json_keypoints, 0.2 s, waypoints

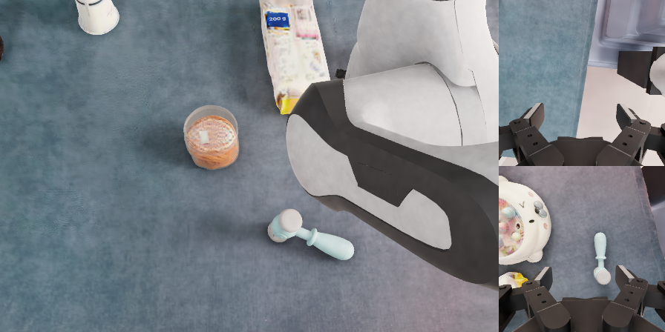R 436 -188 202, 0 0 -100, -89 46 0, 75. L 325 256 315, -3 1 -100, -100 -1 3, 85. Camera 129 -6 879, 43 -6 -90, -15 -99 0
{"right": {"points": [436.0, -188.5, 322.0, 478.4, -209.6, 201.9, 394.0, -166.4, 202.0]}, "left": {"points": [328.9, 254.5, 435.3, 272.6, 255.0, 317.0, 377.5, 256.5, 313.6]}}

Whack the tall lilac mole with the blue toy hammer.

{"done": true}
